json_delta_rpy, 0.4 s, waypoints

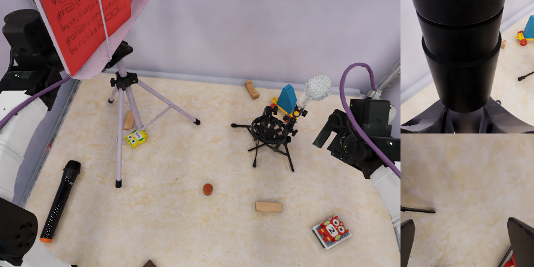R 408 -332 186, 57 -31 -76, -48 -88 0, 85. L 533 236 365, 72 -69 -10, -69 -72 6, 17. Camera 69 0 797, 49 5 -87, 11 -99 0

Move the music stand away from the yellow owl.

{"right": {"position": {"x": 0.0, "y": 0.1, "z": 0.2}, "rotation": {"roll": 0.1, "pitch": 0.0, "yaw": 0.0}, "grip": 1.00}, "left": {"position": {"x": -7.0, "y": -0.7, "z": 33.8}, "rotation": {"roll": -1.2, "pitch": -4.2, "yaw": 0.2}, "grip": 0.00}}
